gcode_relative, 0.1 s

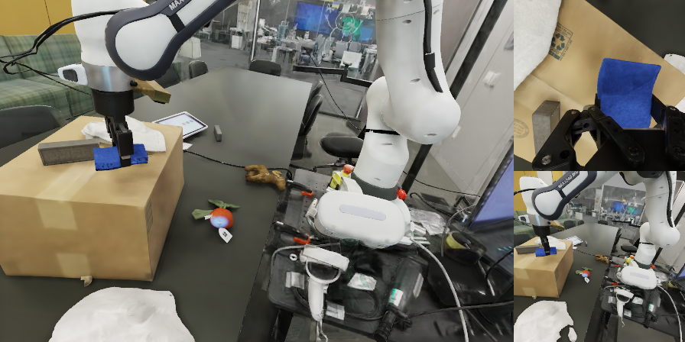R 605 217 319, 2 -2 -100, -80 60 -3, 62. Camera 192 656 651, 16 -84 -52, -95 -27 15

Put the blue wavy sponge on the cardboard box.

G91 G1 X0.4 Y-0.2 Z-5.1 A0.0 B0.0 C0.0 S22.2
